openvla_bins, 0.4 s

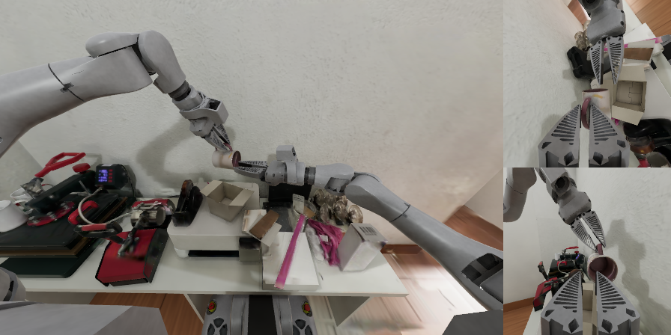R -45 -3 584, -92 -11 37, 37 -51 78, 33. L -103 -88 598, 33 45 83, -32 88 -35, 20. Base. Camera 703, -1 -84 -54

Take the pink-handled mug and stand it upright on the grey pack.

109 126 134 129 128 130 72 128 128 128 128 128 128 32 128 128 128
